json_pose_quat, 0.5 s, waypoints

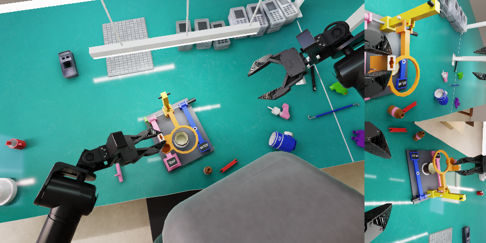R 413 -244 221, -8 73 -68, 99 10 0, 82. L 321 93 146, 22 -83 -51, -97 -25 0, 26. Camera 168 51 861, 27 -6 -96, -21 -98 0
{"right": {"position": [0.413, -0.244, 0.221], "rotation": [0.300, -0.613, -0.680, -0.269], "gripper": 0.082}, "left": {"position": [0.321, 0.093, 0.146], "rotation": [0.303, 0.689, -0.531, 0.390], "gripper": 0.026}}

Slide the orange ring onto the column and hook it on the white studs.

{"right": {"rotation": [0.299, -0.613, -0.680, -0.269]}, "left": {"position": [0.335, 0.096, 0.144], "rotation": [0.305, 0.689, -0.529, 0.390], "gripper": 0.000}}
